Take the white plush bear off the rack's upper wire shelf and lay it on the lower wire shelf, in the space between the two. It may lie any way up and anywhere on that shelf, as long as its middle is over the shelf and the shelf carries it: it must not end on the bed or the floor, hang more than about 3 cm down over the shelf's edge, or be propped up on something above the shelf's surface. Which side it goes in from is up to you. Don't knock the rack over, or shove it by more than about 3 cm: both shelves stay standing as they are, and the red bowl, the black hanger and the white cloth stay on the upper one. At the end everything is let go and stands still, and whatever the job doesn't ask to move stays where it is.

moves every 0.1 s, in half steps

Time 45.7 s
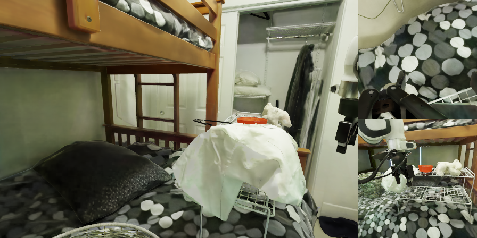C512 R633557393506600507420509441088e655461274

R497476525498508509500
R493452550493516518500
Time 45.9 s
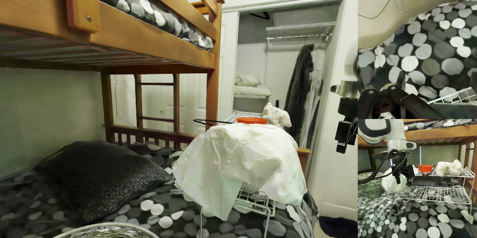C512 R633556394505600507419508443088e655461275

R489428580489524529500
R487414602486528533500
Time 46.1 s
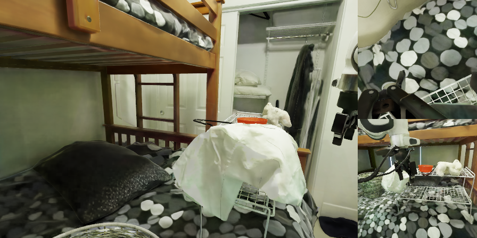C512 R632551398498600506414501448088e655460278

R484414619484530536500
R482418628482528536500
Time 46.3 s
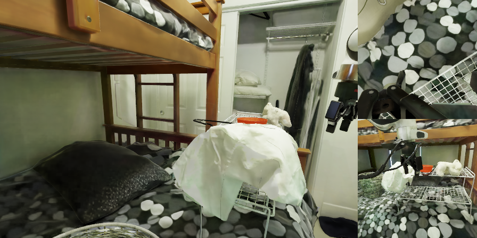C512 R632544405489599504411492456088e654459285

R481430624484526534500
R480440618483522530500
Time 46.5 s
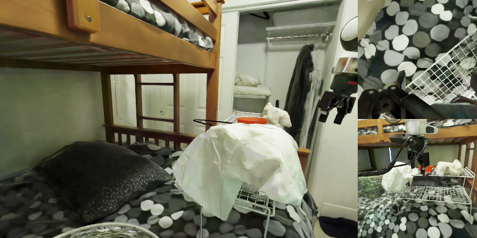C512 R631539413480598502409482463088e652458293

R482450605486518525500
R483454601486518525500
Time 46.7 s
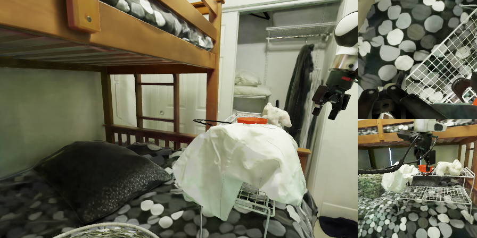C512 R630536420473596501408475469088e650458300

R483456603488518525500
R484458599488518525500
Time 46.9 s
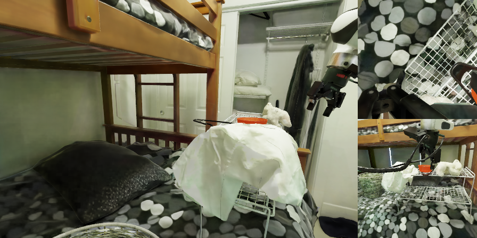C512 R628533427467594500409468474088e648459307

R487460602488518525500
R487464604488520525500
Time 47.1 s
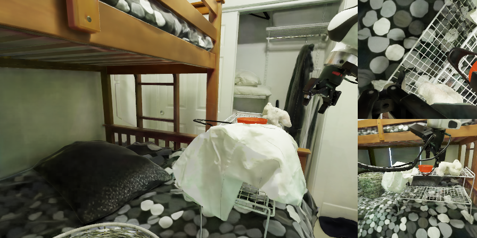C512 R627531433461592500410461479088e647460313

R489466602488520523500
R490472606488520523500
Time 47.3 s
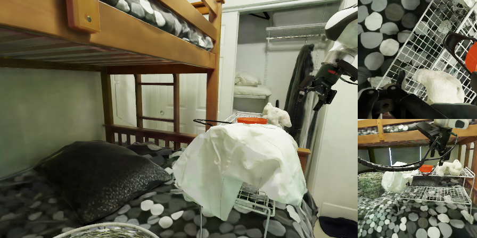C512 R626529439455589500412455484088e645462320

R491478603488520523500
R492482597490518520500
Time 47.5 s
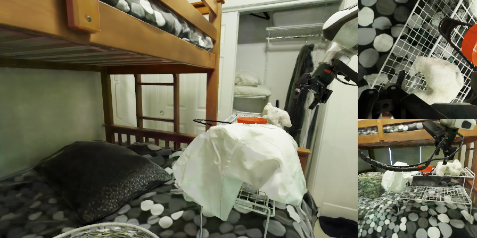C512 R625527446449586501414450490088e644464326

R497486578491514516500
R496490566492512512500
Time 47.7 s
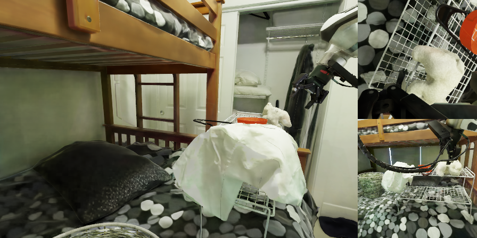C512 R625527451446584501416446494088e644467332

R496490556492510512500
R497488547494510509500
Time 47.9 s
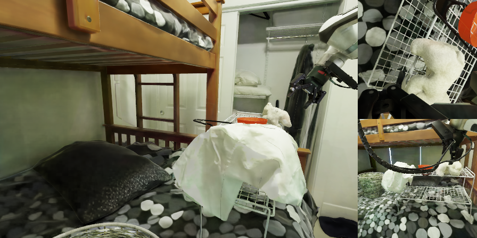C512 R624527455444583502417444496088e644469335

R498490541494508509500
R499490535495506507500
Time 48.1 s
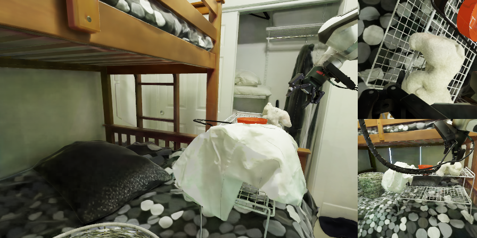C512 R624527457442582502418442498088e643470337

R498492533495506507500
R498492531495506507500
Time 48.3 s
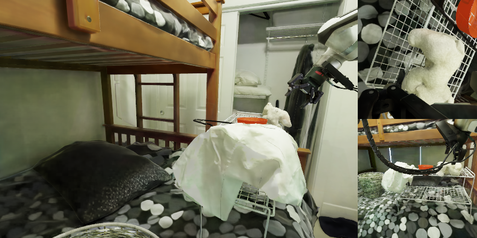C512 R624527459441581503419441499088e644471339

R497492529495506507500
R499492525495506507500
